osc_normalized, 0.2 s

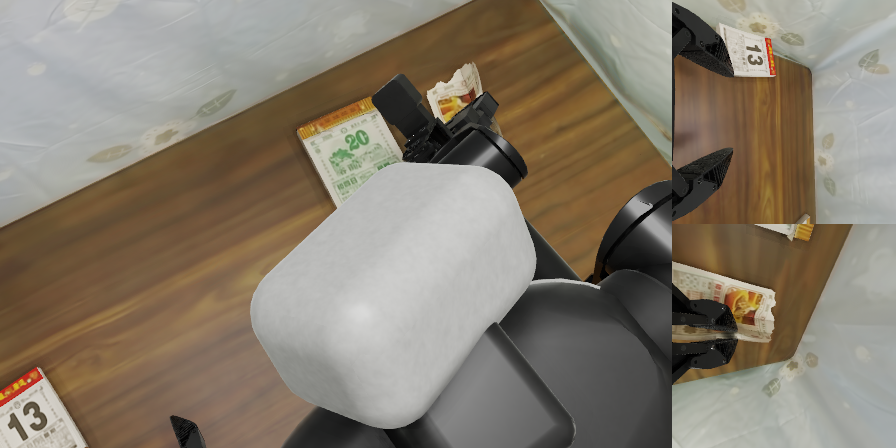R 395 -422 71, 44 -70 -56, -18 -68 71, 8. L 268 223 93, 81 -13 -58, -16 -99 -1, 92. Camera 4 106 1134, 31 -22 -93, -57 -82 0

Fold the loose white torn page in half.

[0.030, 0.115, -0.041, 0.048, -0.014, -0.003, 1.00, 0.000, 0.000, 0.000, 0.000, 0.000, 0.000, -1.00]
